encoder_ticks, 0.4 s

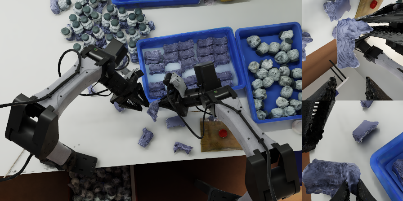R joints 34 113 75 -29 -56 -26, 270 40 115, -28 81 -51, 85 -4 -52, 10. L joints -15 100 70 -68 59 -27, 238 96 158, -30 -81 -51, 41 -59 70, 34. Camera 97 30 952, 20 5 -98, 26 -97 0
2431,3329,2901,1717,1407,1758,10,1875,3190,2848,1277,2720,1743,34

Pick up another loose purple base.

2395,3229,2976,1482,1559,1794,0,1901,3205,2882,1224,2548,1695,35
